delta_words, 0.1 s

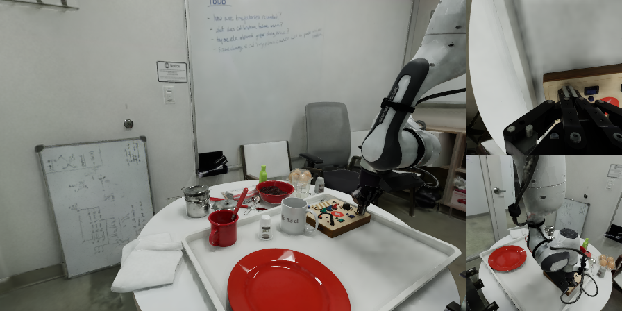R 429 390 706, -5 99 16, -94 0 -33, 0. Camera 440, 0 26 97, 100 2 0

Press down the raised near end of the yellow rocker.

R up 5 tipaway 0 close 1
